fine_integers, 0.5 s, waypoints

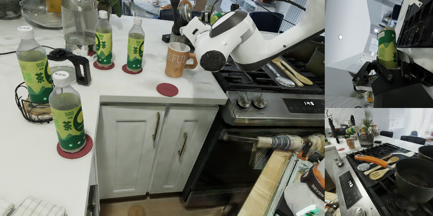R 622 -152 217, 59 -81 -1, -22 -15 -96, 62. Camera 210 625 461, 44 -64 -63, -74 -66 15
62228,-15178,21665,-8976,18563,-20136,6232

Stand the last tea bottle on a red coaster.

56691,-6121,22534,-1201,21318,-15709,2247
